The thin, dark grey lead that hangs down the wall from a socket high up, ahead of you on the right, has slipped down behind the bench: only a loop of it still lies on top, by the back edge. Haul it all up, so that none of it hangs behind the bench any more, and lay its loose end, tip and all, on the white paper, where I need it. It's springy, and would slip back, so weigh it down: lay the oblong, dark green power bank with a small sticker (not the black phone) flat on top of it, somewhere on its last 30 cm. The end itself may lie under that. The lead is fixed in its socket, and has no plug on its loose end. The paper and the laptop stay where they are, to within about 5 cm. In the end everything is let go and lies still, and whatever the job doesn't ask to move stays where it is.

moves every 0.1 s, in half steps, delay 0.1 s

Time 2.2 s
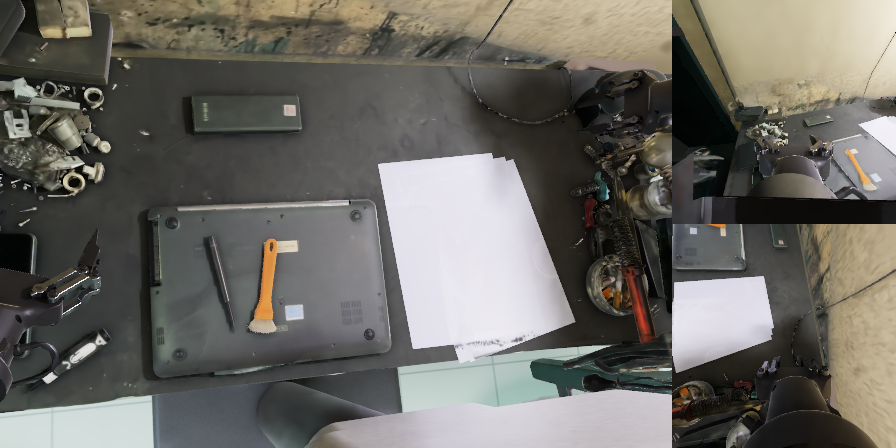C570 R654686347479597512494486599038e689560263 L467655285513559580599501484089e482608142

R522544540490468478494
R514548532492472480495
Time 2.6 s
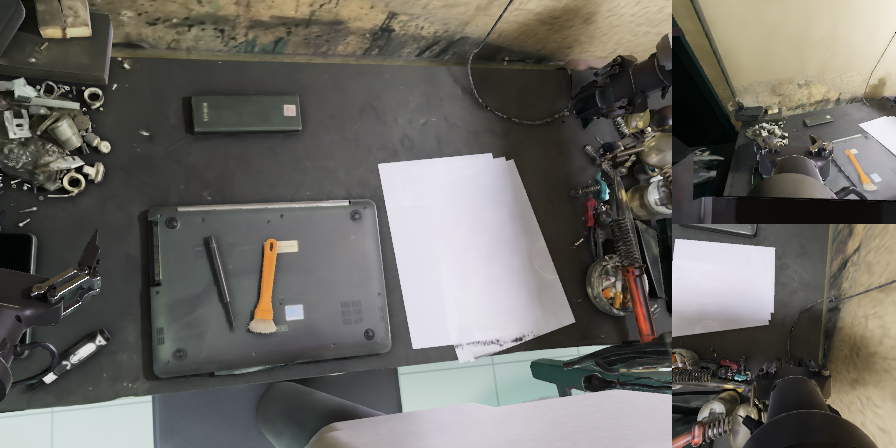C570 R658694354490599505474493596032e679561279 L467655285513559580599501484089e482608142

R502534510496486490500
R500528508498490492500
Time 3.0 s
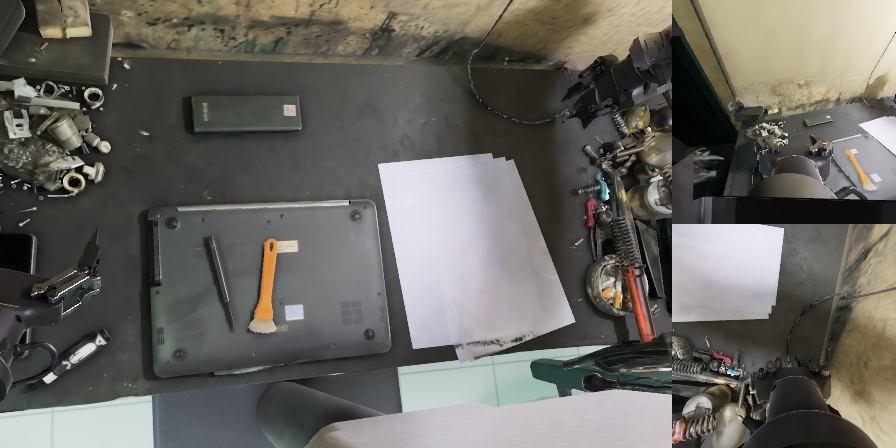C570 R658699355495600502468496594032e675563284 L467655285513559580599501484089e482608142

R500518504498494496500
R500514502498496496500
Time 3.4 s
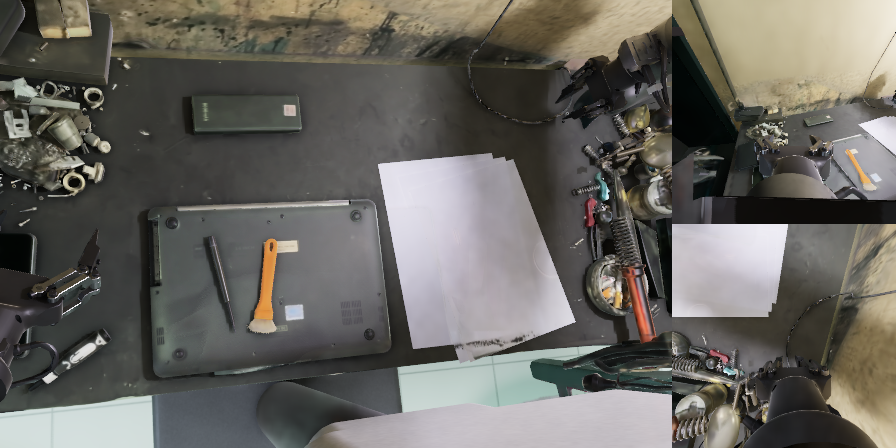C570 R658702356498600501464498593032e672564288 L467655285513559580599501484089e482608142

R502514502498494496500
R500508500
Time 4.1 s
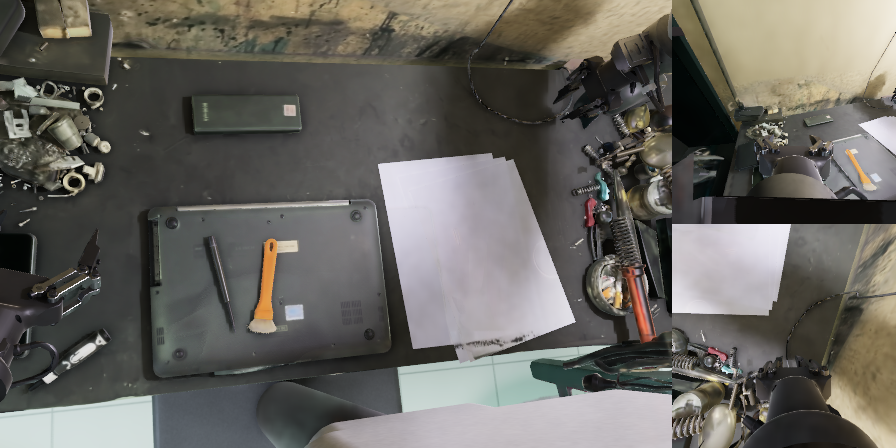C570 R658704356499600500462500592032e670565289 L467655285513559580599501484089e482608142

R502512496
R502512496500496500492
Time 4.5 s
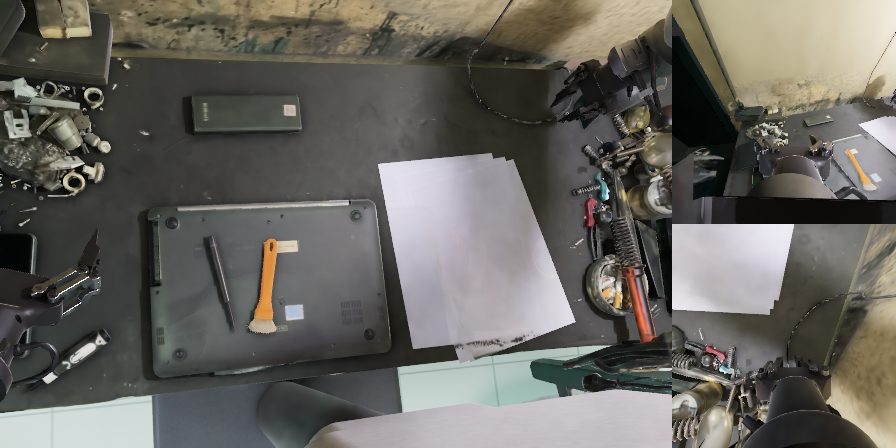C570 R658706356499600500459499591026e670566289 L467655285513559580599501484089e482608142

R502512498
R502512500
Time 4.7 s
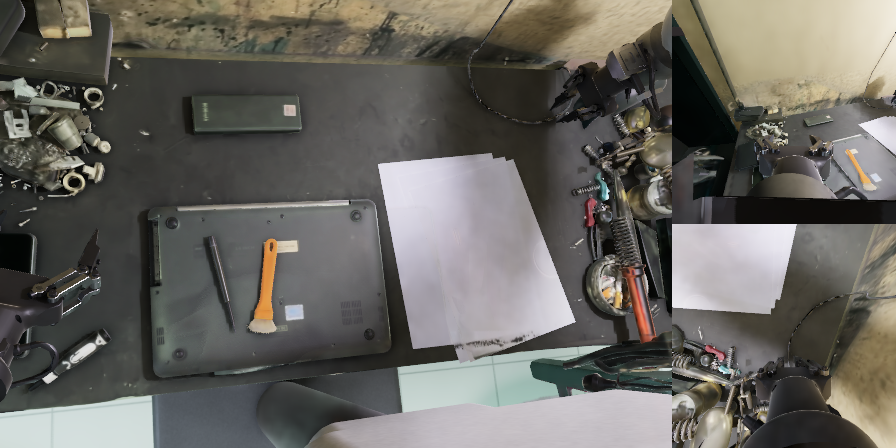C570 R658707356499600500458499591025e670567289 L467655285513559580599501484089e482608142

R502510498
R500510500
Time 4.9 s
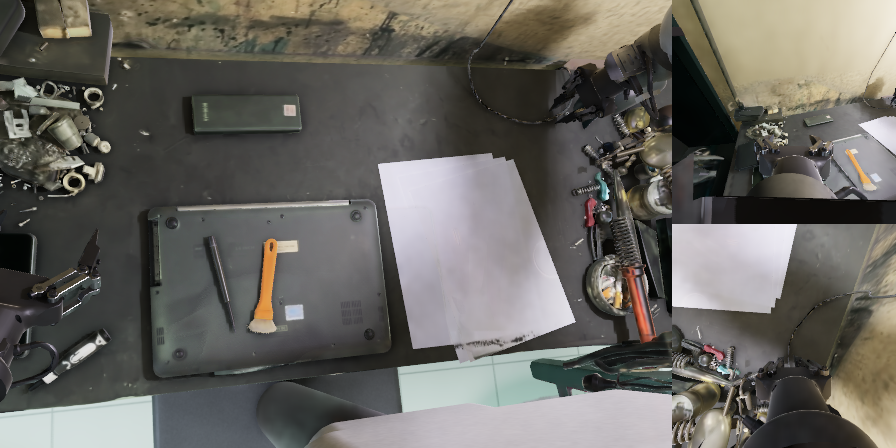C570 R658708355499600500458499591025e670567290 L467655285513559580599501484089e482608142

R500512500
R498508500
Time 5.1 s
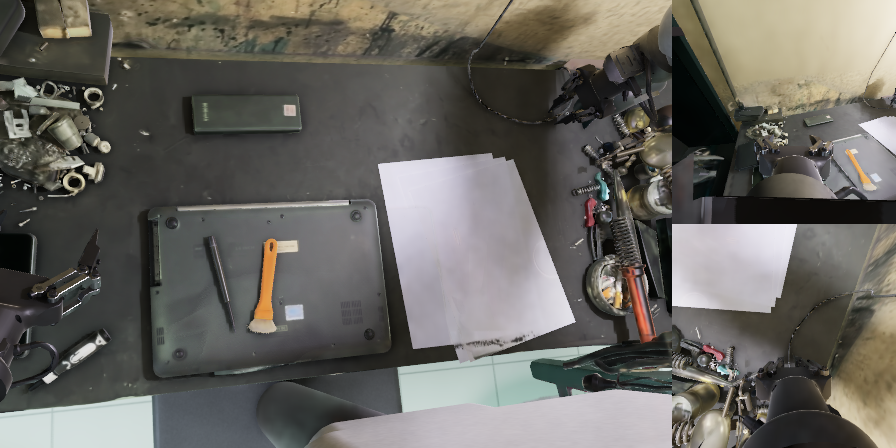C570 R659709355500600500458499591025e669568290 L467655285513559580599501484089e482608142

R498508500
R498510502
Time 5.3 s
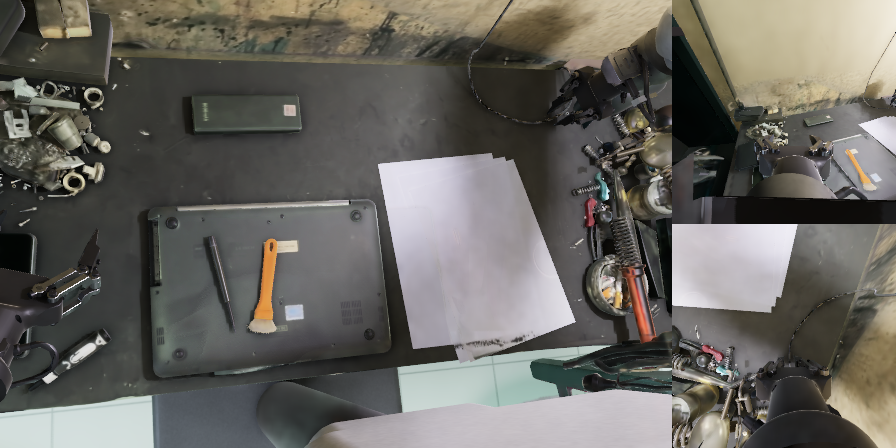C570 R659710355500600500458500591025e669568290 L467655285513559580599501484089e482608142

R498514500
R496514500
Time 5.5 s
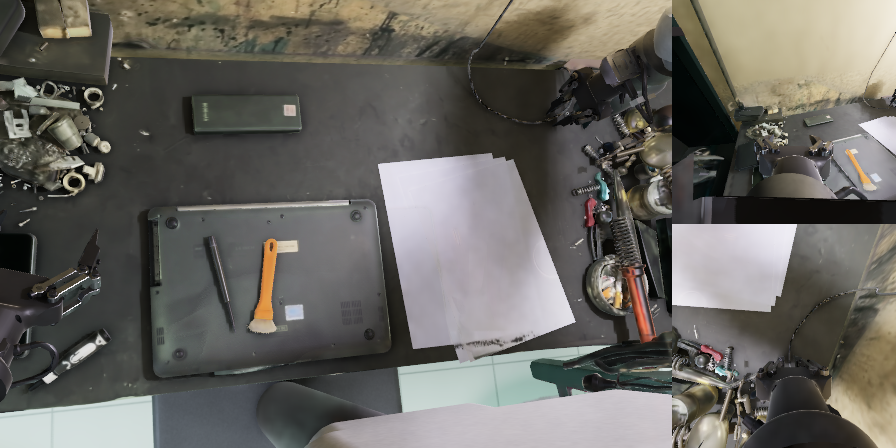C570 R659711355500600500458500591024e669569290 L467655285513559580599501484089e482608142

R500500500
hold
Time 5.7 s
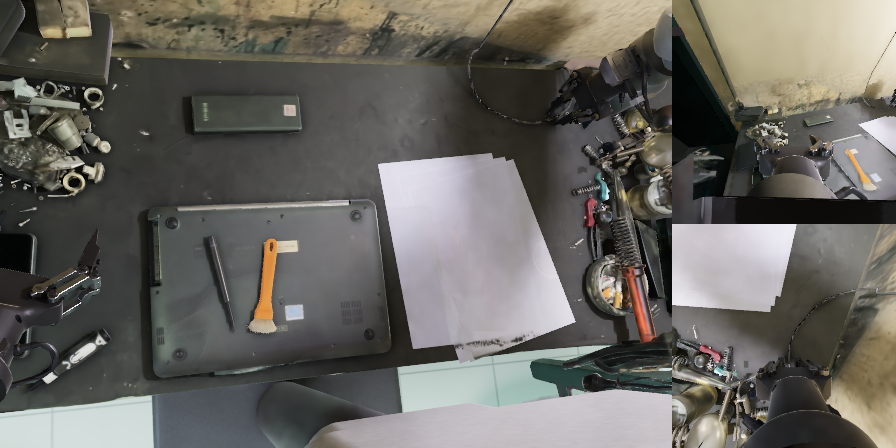C570 R659711356499600500458500591023e669569290 L467655285513559580599501484089e482608142

R500498498
hold
hold
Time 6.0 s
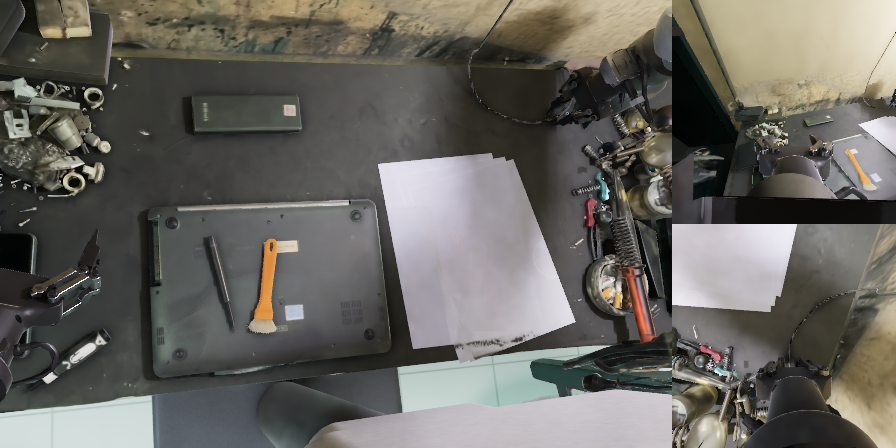C570 R659711355499600500458500591023e669569290 L467655285513559580599501484089e482608142

hold
hold
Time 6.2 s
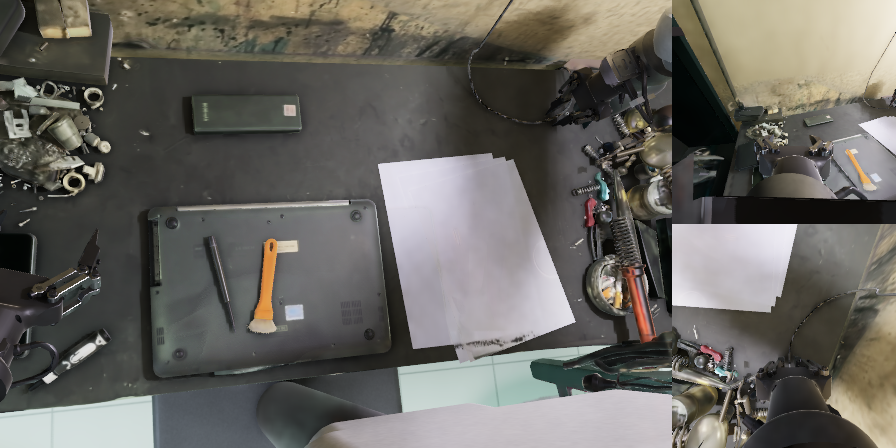C570 R658711355499600500458500591024e669569290 L467655285513559580599501484089e482608142

R500502500500500500494
R500504500500500500494
R500504500500500500477
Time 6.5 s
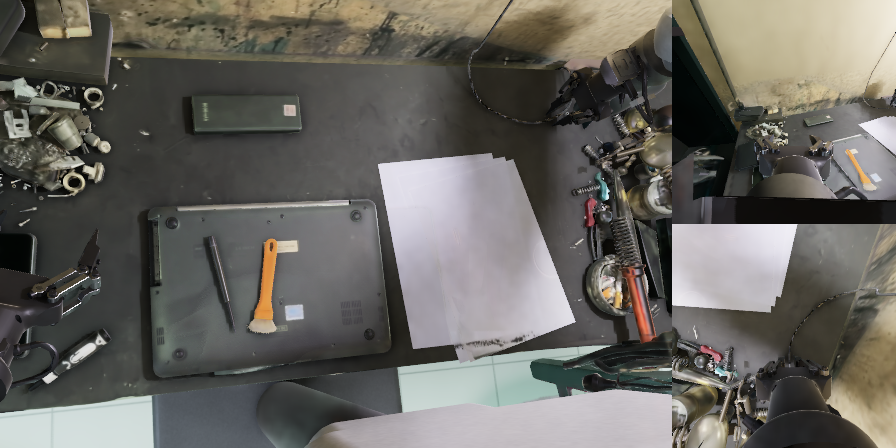C570 R659711355499600500458499591021e669569290 L467655285513559580599501484089e482608142

R500504500500500500480
R500502500500500500490
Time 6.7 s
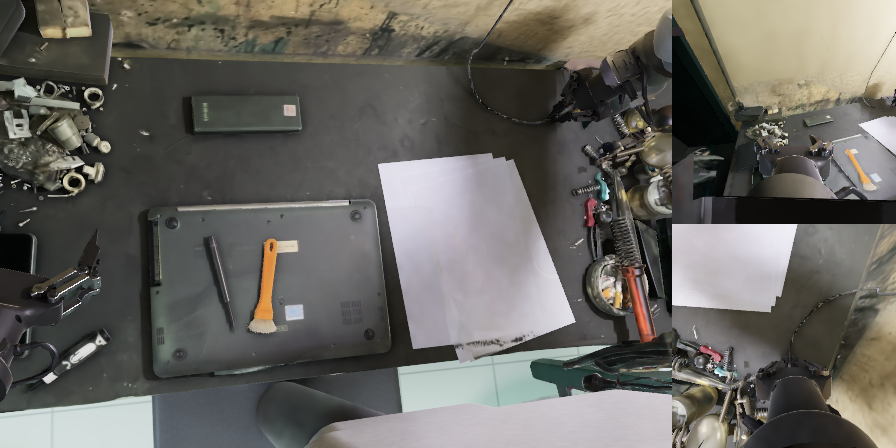C570 R659711355499600500458499591007e669569290 L467655285513559580599501484089e482608142

hold
hold
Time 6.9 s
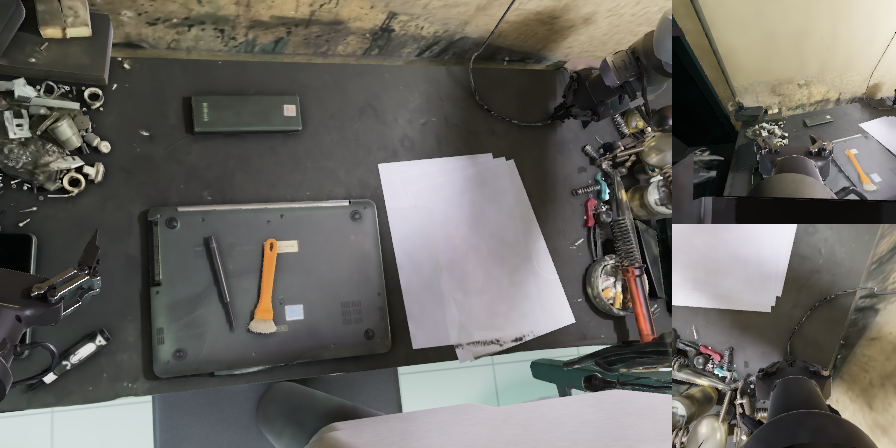C570 R659711355499600500458499591003e669569290 L467655285513559580599501484089e482608142

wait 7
R500494500
R500488502
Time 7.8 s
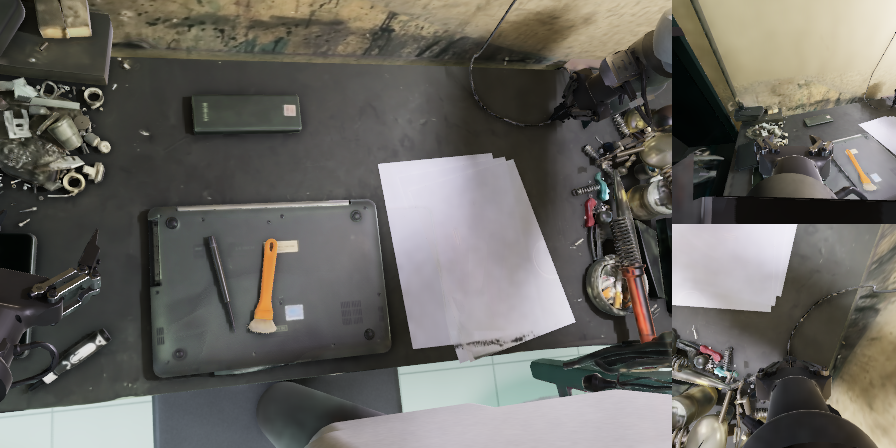C570 R659711355499600500458499591003e669569290 L467655285513559580599501484089e482608142

R498470502
R500458500
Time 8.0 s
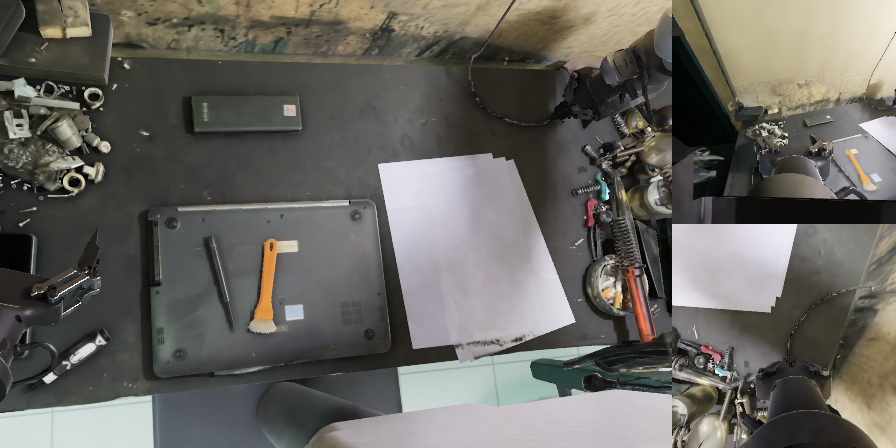C570 R658710355499600500458500591003e669568290 L467655285513559580599501484089e482608142

R498440500500502504498
R496428500498504506498
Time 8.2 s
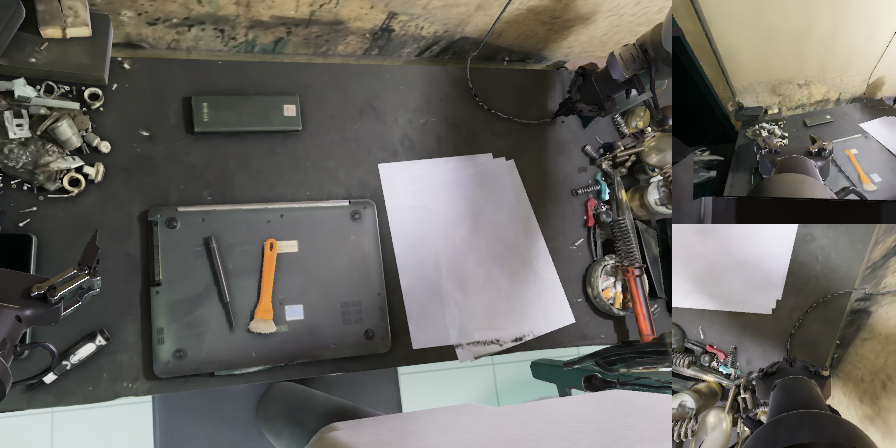C570 R658705355499600500458500591003e671566289 L467655285513559580599501484089e482608142

R490412500496508512498
R482400500496510518498
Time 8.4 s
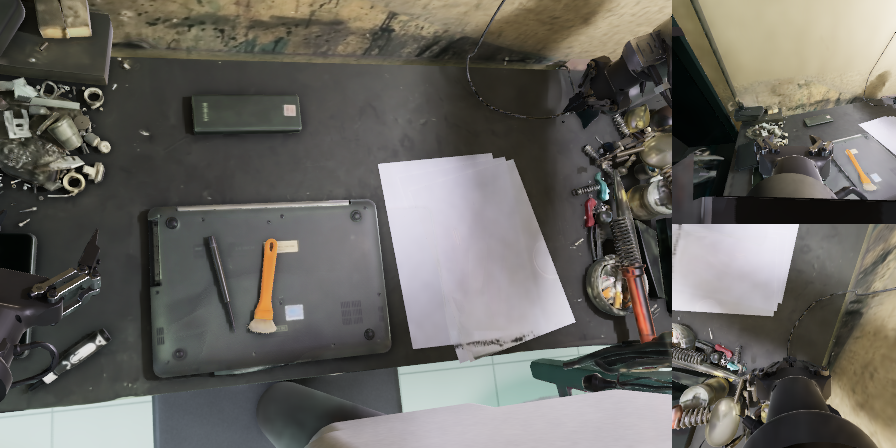C570 R658698354497600498459501591003e673562286 L467655285513559580599501484089e482608142

R480392504496514524498
R478388502496518526498
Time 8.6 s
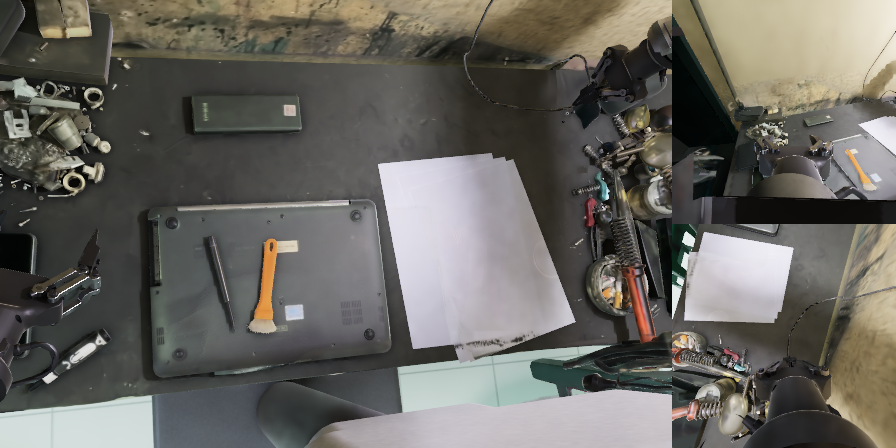C570 R655689353490599495463500593003e676559283 L467655285513559580599501484089e482608142

R476388502496520530498
R474388500494520534498
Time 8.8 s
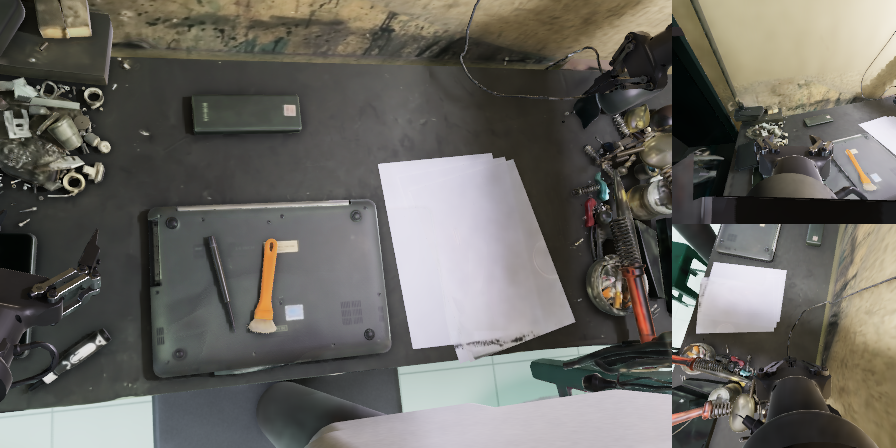C570 R652678353480598494469500595003e679557279 L467655285513559580599501484089e482608142

R476388498494522532498
R478388498496522532498
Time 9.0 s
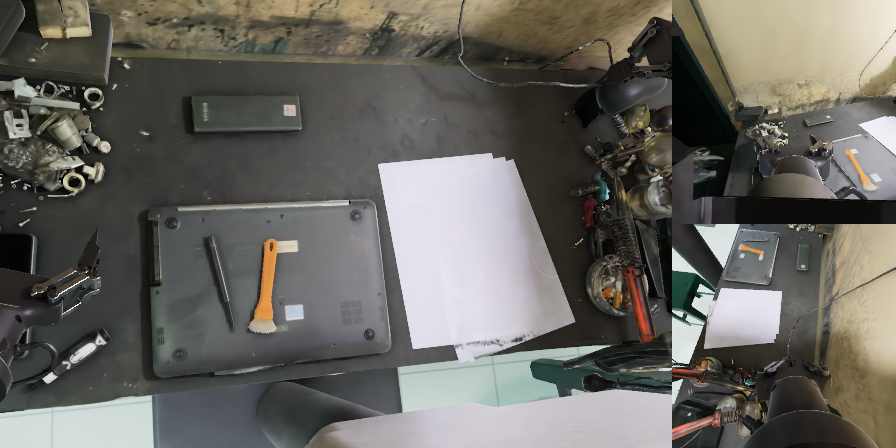C570 R649667352468594492475500597003e682556275 L467655285513559580599501484089e482608142

R474384494496522532498
R476386490496522532498
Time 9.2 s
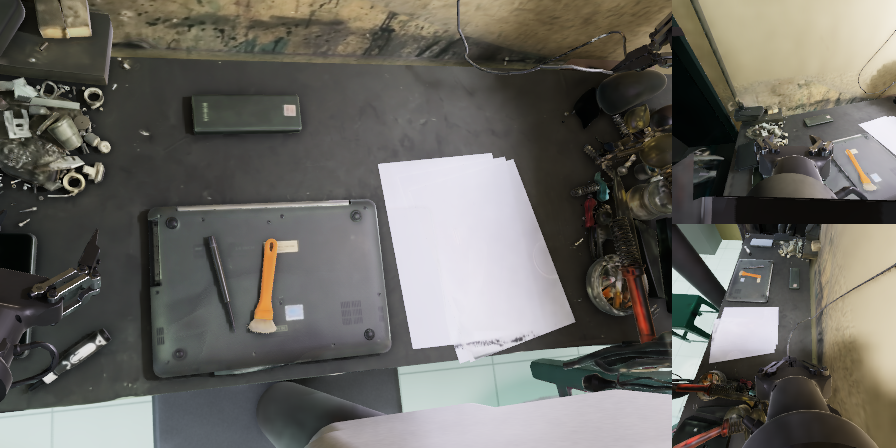C570 R646654350454589493485500599003e685555270 L467655285513559580599501484089e482608142

R474382486500522532498
R474384482500522532498e532496432
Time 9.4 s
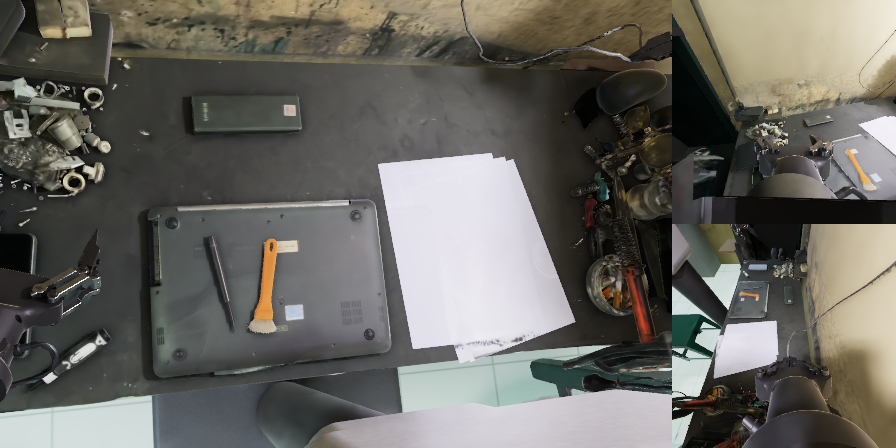C570 R643645349447585495490500600003e687555266 L467655285513559580599501484089e482608142

R468388474502520532498e532504424
R466396468502520528498
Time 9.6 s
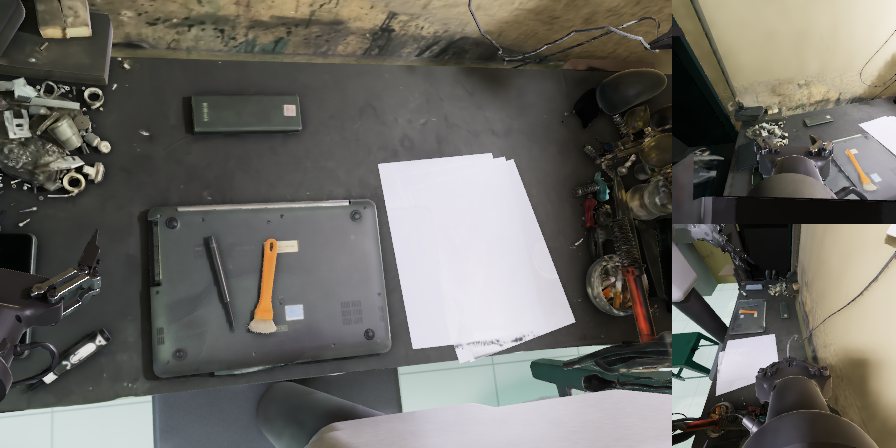C570 R640634347437578499498500600003e691555259 L467655285513559580599501484089e482608142

R458408454502518526498
R450416446504518524498
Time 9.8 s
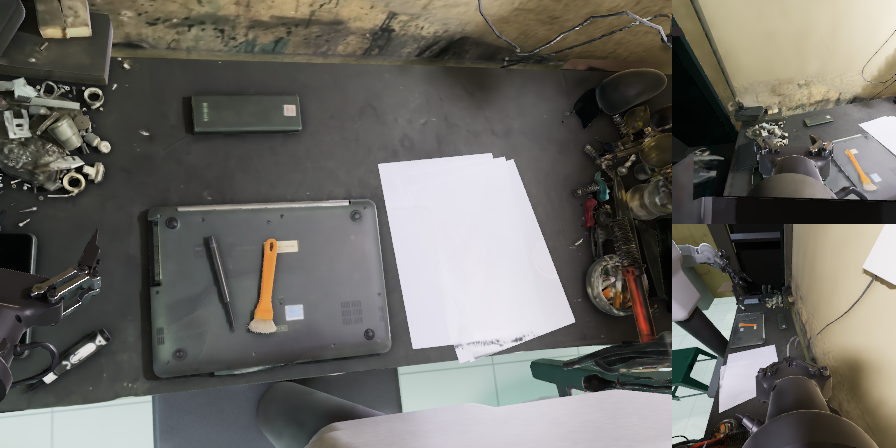C570 R637625344431572503505501600003e694557251 L467655285513559580599501484089e482608142

R452436444504514520498
R454450446506510516498
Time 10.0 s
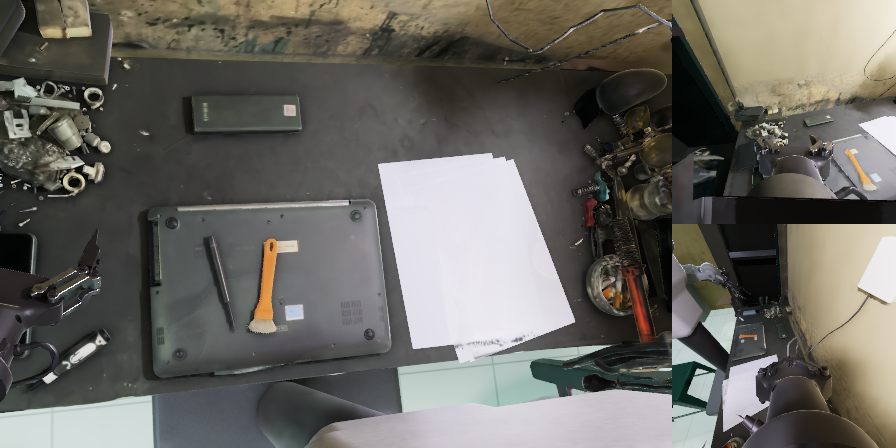C570 R631616337425566508512501599003e697564240 L467655285513559580599501484089e482608142

R458460450504510512498
R454466448504510512498
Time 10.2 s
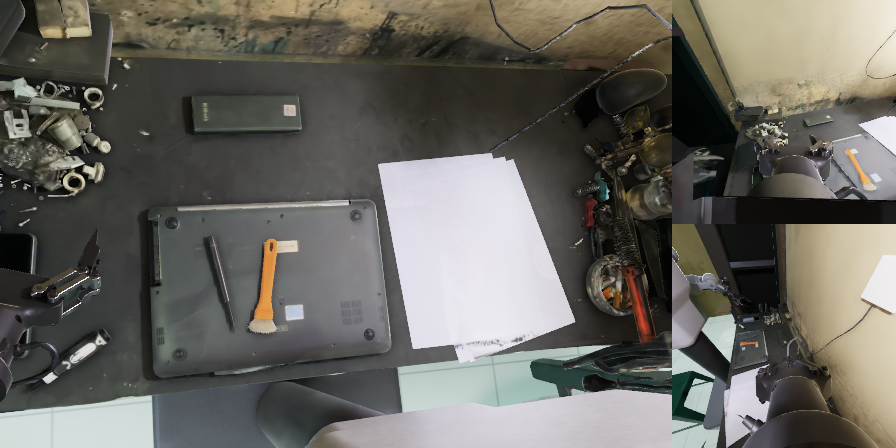C570 R628614333424564511515501599003e697569235 L467655285513559580599501484089e482608142

R454470444504510510498
R454474440504508510498
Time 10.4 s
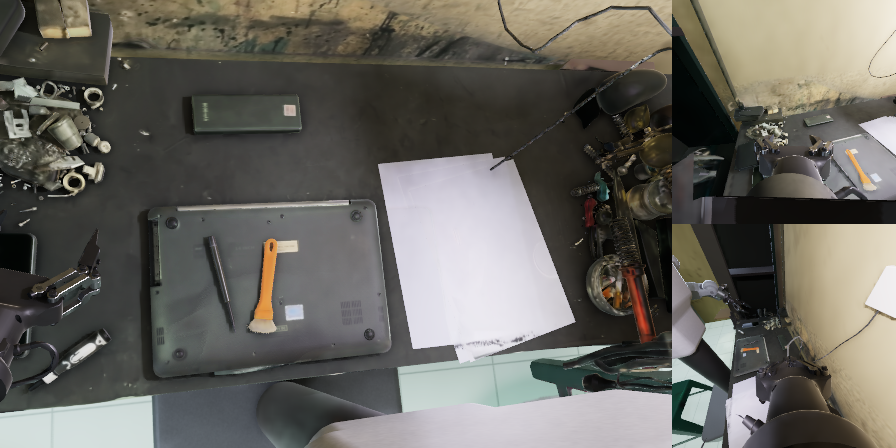C570 R623611328422561514519502598003e697575228 L467655285513559580599501484089e482608142

R468480462504504506498
R470484462504506506498
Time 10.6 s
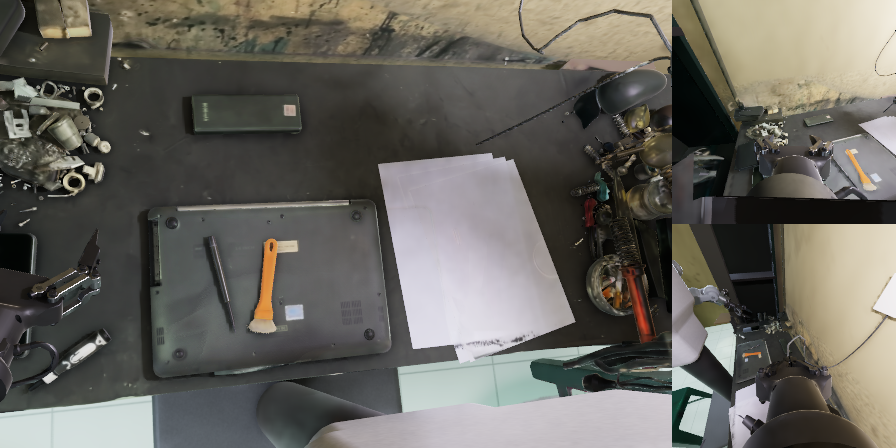C570 R618609322421558517521501598003e697581222 L467655285513559580599501484089e482608142

R462480454504508506498
R452476440504508510498e486526428
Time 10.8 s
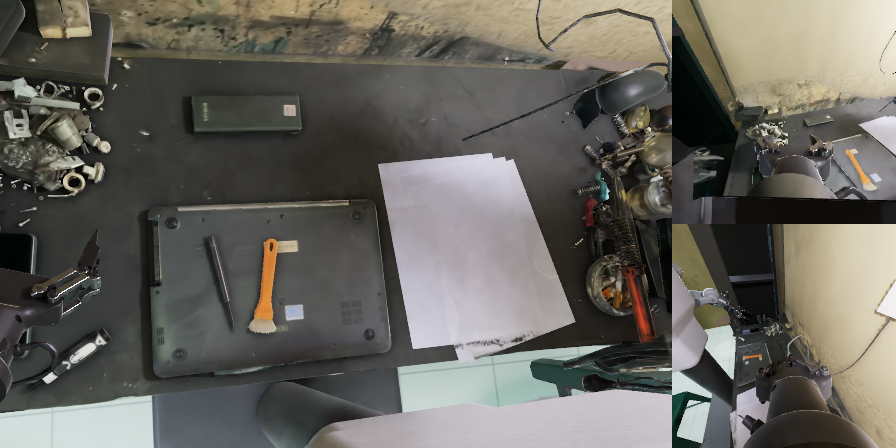C570 R616607319420558519524501597003e696584219 L467655285513559580599501484089e482608142

R470484462504506506498e494500448
R476496462500506504498
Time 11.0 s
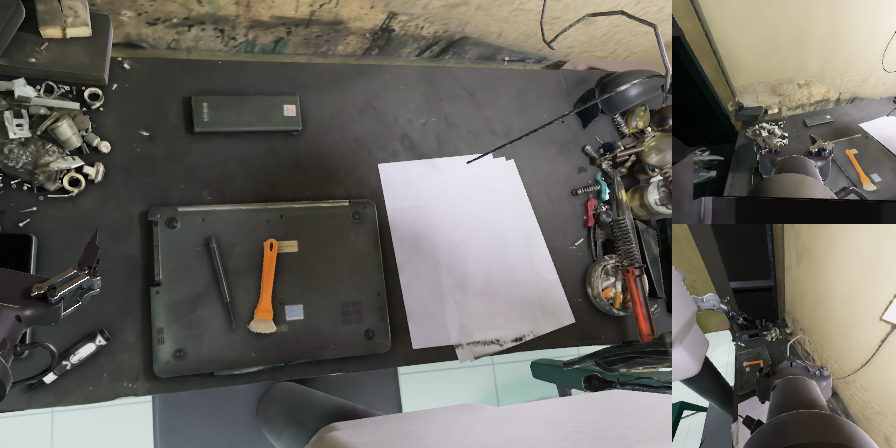C570 R612605315419554522526500597003e695586213 L467655285513559580599501484089e482608142

R472492460500506504498
R468486458500504506498
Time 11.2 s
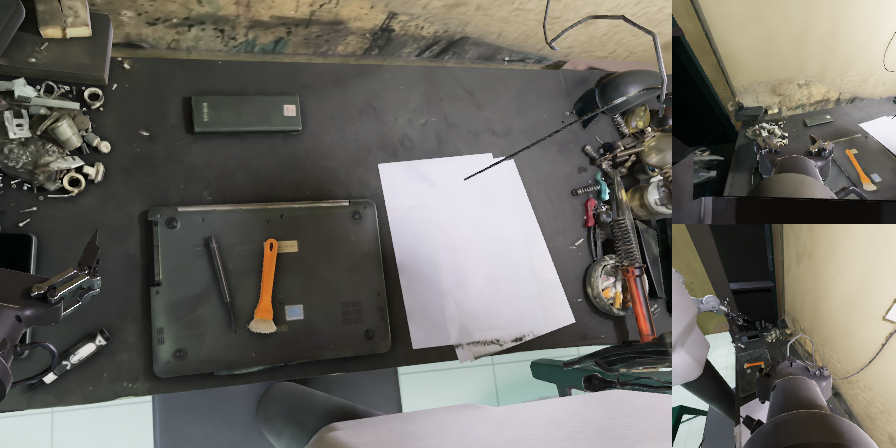C570 R609604310419553524529500596003e693587208 L467655285513559580599501484089e482608142

R478488472e494488462
R484492478502504502498e496476464
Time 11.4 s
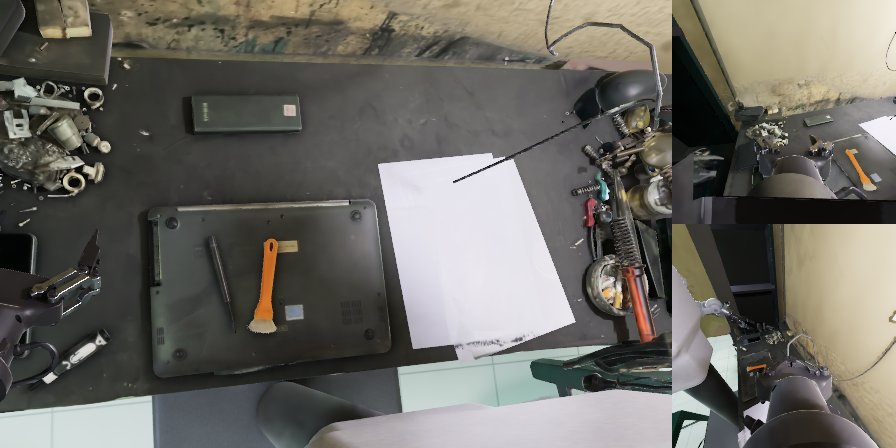C570 R606602308418551525530501596003e692587204 L467655285513559580599501484089e482608142

R486498478500504500498
R486498478
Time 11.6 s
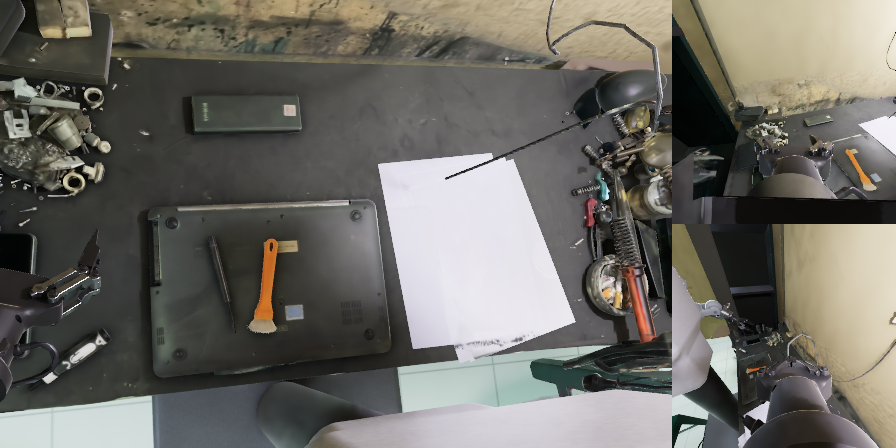C570 R605602306418551526531500595003e692586202 L467655285513559580599501484089e482608142

R488496484500502502498
R490496486e496480474
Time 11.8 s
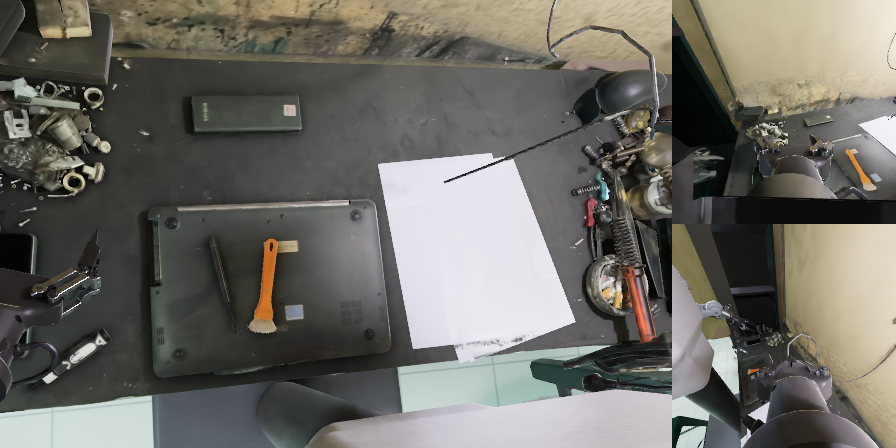C570 R604602304418551527531501595003e692586199 L467655285513559580599501484089e482608142

R492496488500502502498e500470476
R494500488
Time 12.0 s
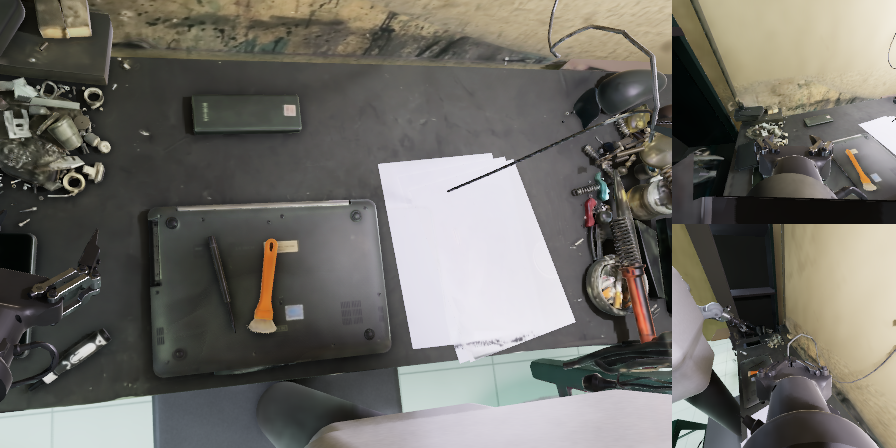C570 R603601304418550527532501595003e692584198 L467655285513559580599501484089e482608142

R492500488500502502498
R492496488
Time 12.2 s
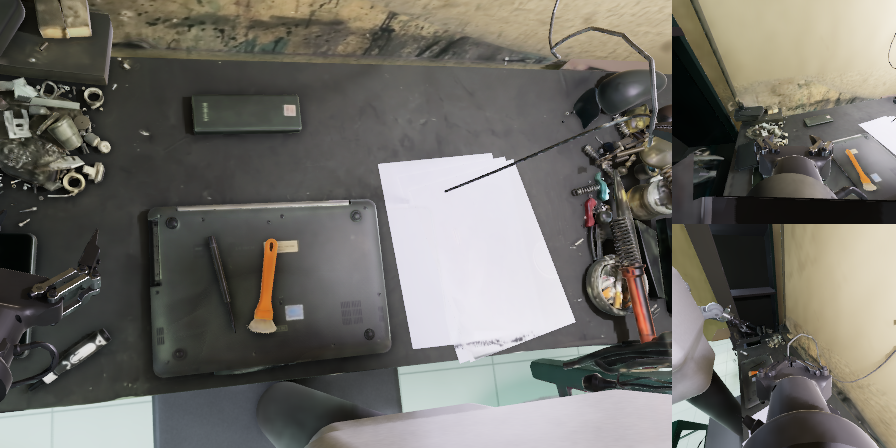C570 R602601303418550528532501595003e691583197 L467655285513559580599501484089e482608142

R494498492e498484486
R498498496e500482492
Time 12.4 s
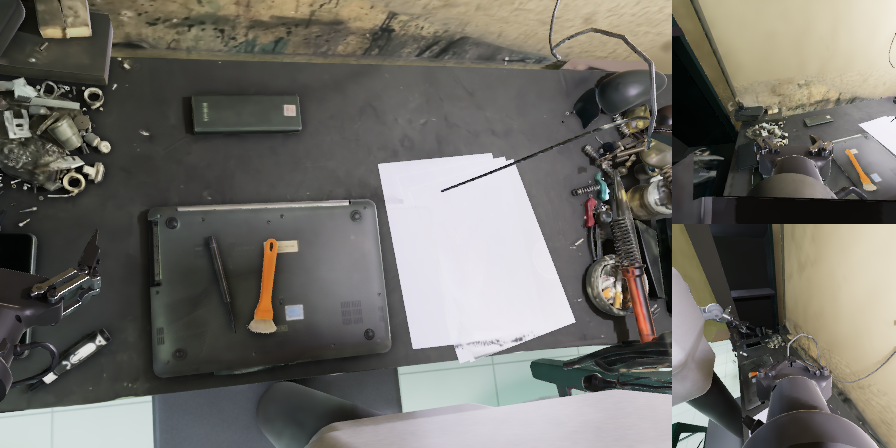C570 R602601302418549528533501594003e691583195 L467655285513559580599501484089e482608142

R500504496
hold
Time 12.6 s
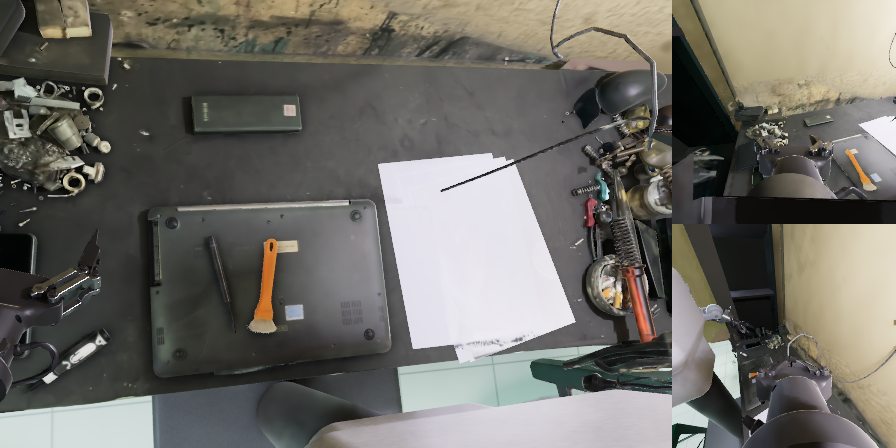C570 R602601302418549529533501594003e691581195 L467655285513559580599501484089e482608142

hold
hold
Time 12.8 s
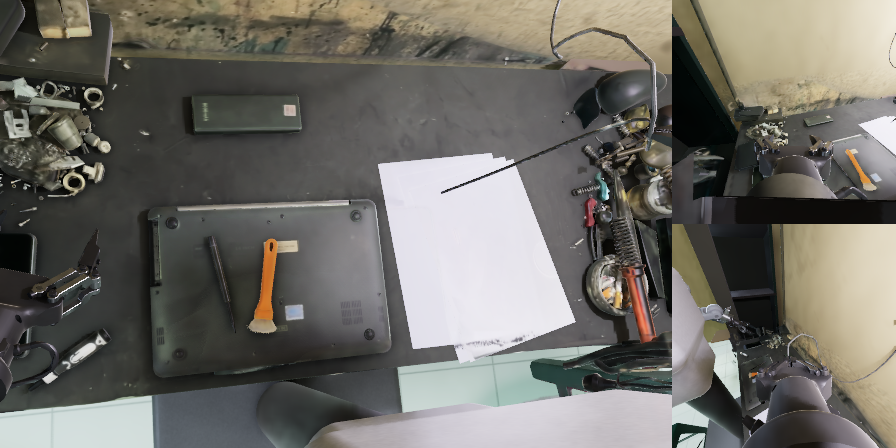C570 R602601302418549528533501594003e691581194 L467655285513559580599501484089e482608142

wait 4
R500500494
R500502490
R500504478
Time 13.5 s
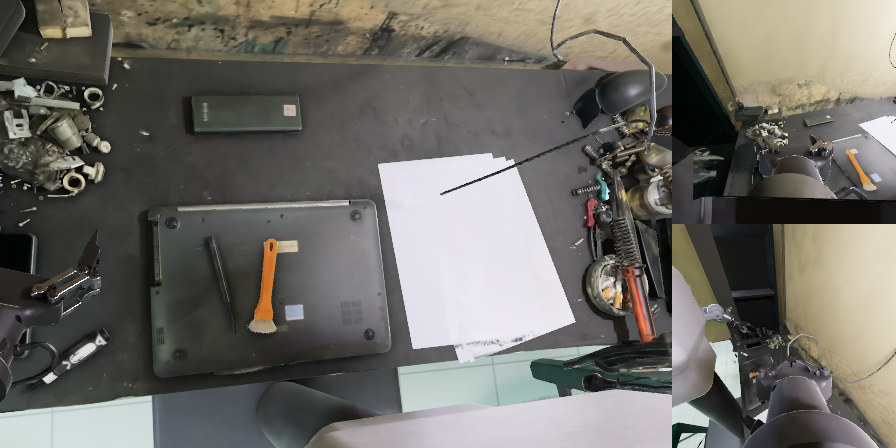C570 R602601300418549528533501594003e690582193 L467655285513559580599501484089e482608142

R502506468e486482458
R502510456e476478440
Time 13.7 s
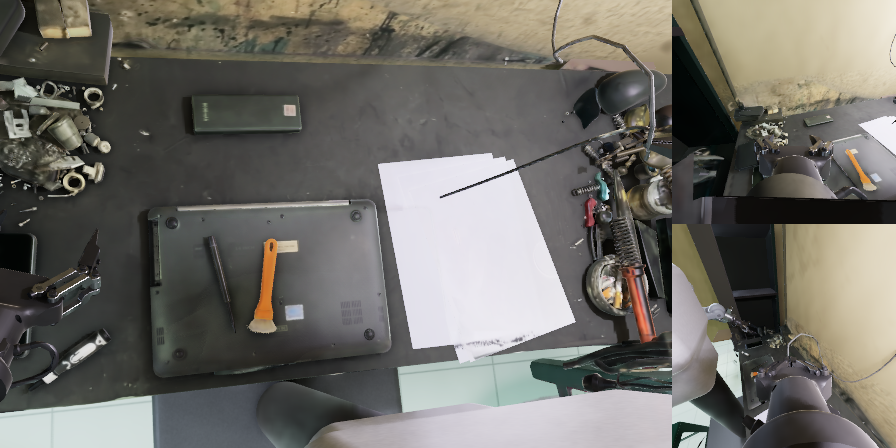C570 R601601297417549528532500595003e689581189 L467655285513559580599501484089e482608142

R504518446
R504522444
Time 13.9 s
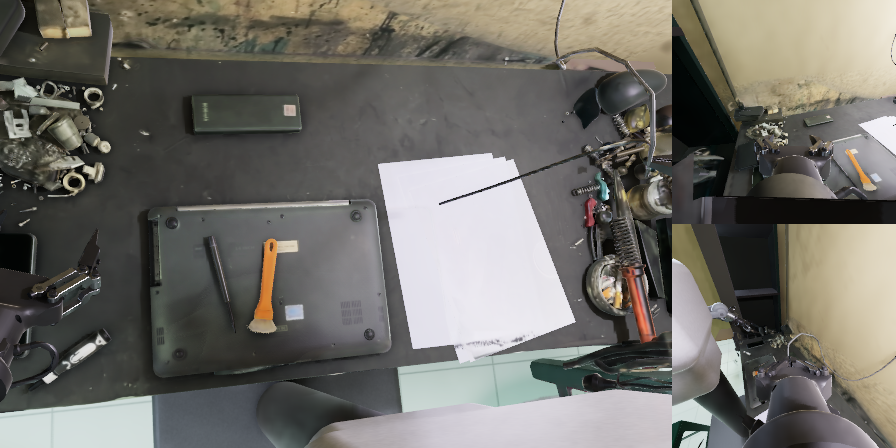C570 R601602294418549528532500595003e687579185 L467655285513559580599501484089e482608142

R504524448
R504530460e466478444
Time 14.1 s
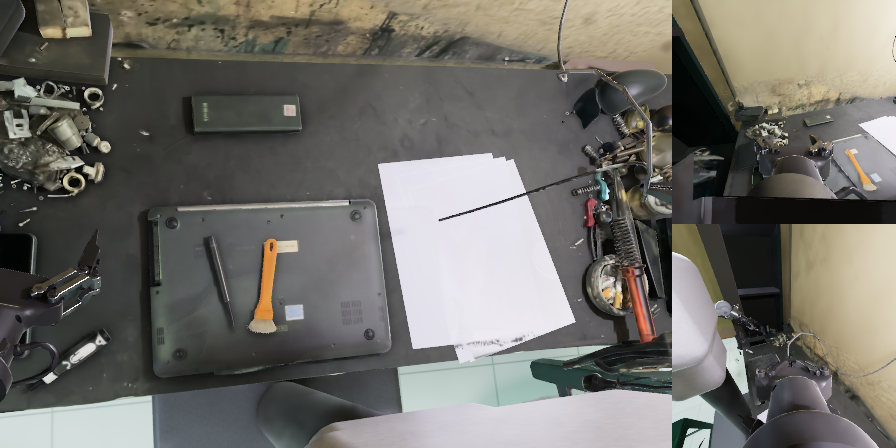C570 R602605287418550528532500595003e682579177 L467655285513559580599501484089e482608142

R504536472e474470458
R512544496496500498498
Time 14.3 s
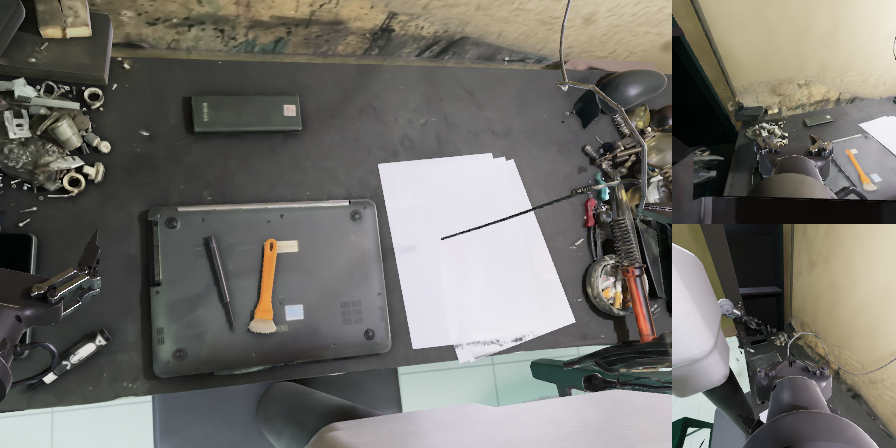C570 R602607285418549528532500595003e680578174 L467655285513559580599501484089e482608142

R514546518
R522544542498498498498
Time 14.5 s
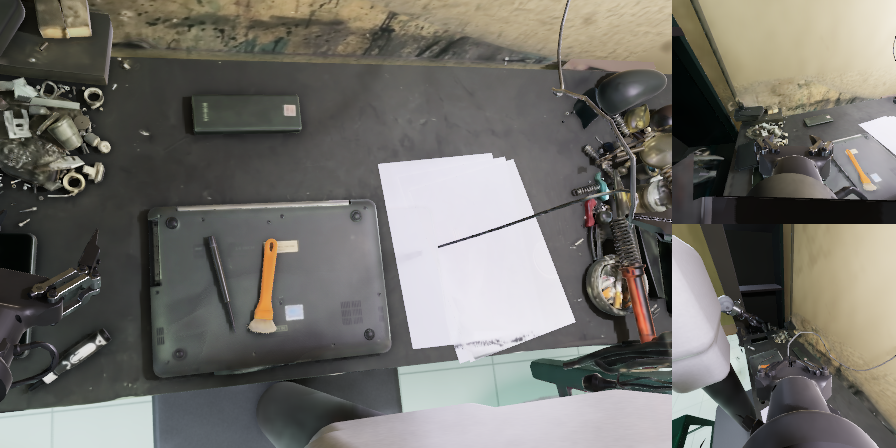C570 R604612285418550528532500595003e681575174 L467655285513559580599501484089e482608142

R524544552496496498498
R518528540
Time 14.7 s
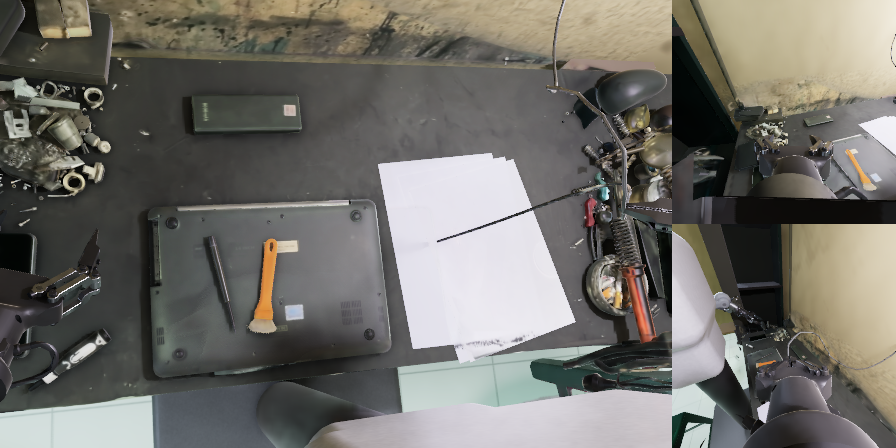C570 R605615289418551527532501595003e683575178 L467655285513559580599501484089e482608142

R516524542498494496498
R524528554500494496498
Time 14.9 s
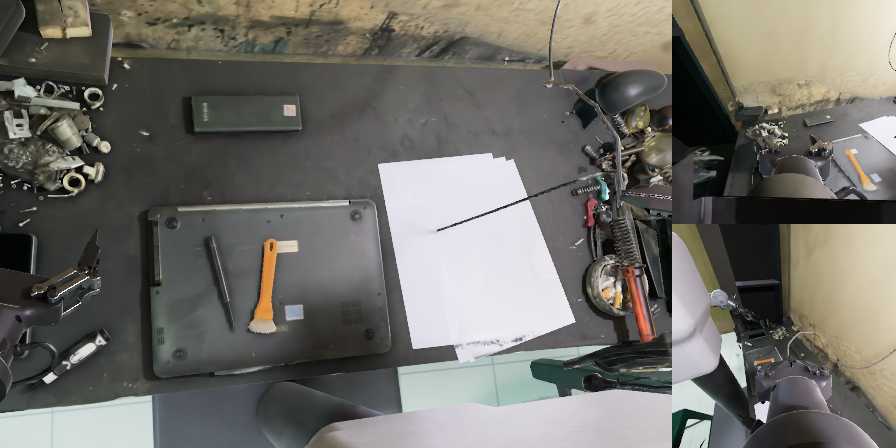C570 R607619293418552525530501595003e688574185 L467655285513559580599501484089e482608142

R524528558500496496498
R526532556498496496498
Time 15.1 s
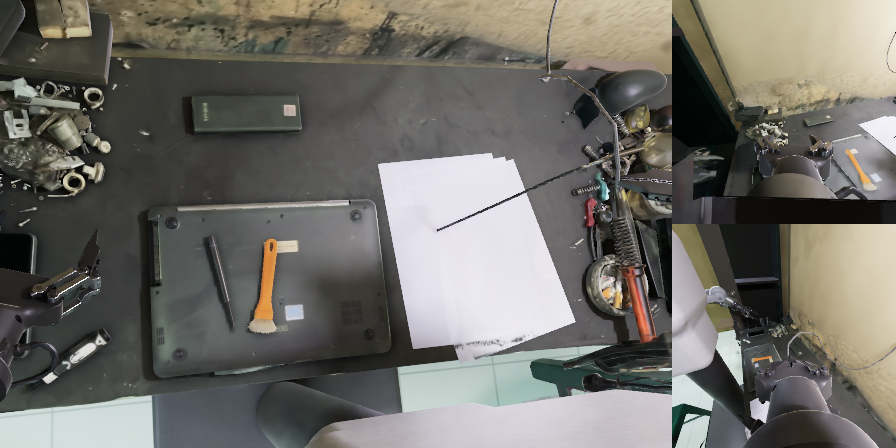C570 R609621298419553524529501596003e690574190 L467655285513559580599501484089e482608142

R528534556498494496498
R528532552498494496498
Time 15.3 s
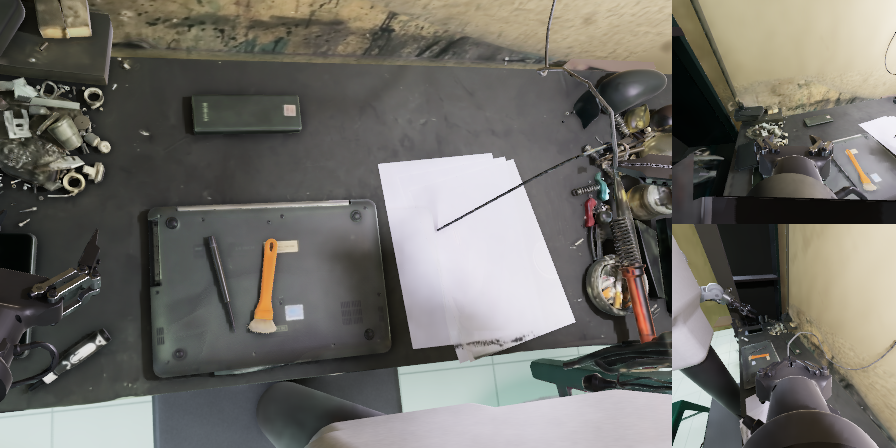C570 R613625304419554522527501596003e693573198 L467655285513559580599501484089e482608142

R528536548498494496498
R532544550500494494498
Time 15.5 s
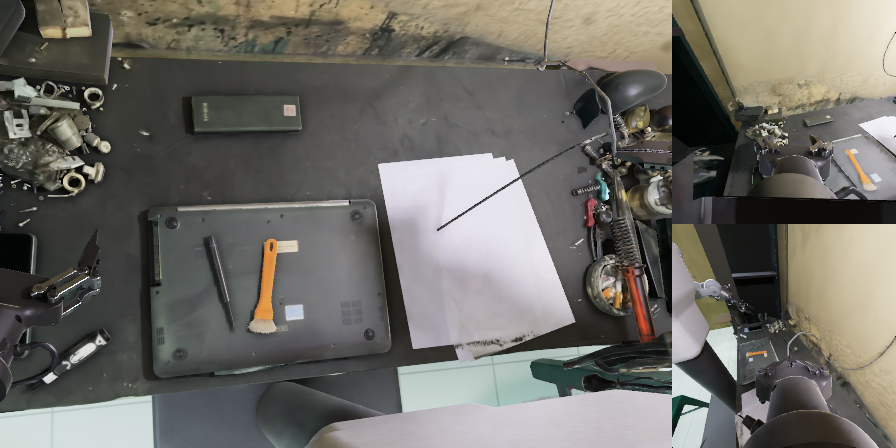C570 R615627308419555521525501597003e695572203 L467655285513559580599501484089e482608142

R530542544498496494498
R530544538498496496498
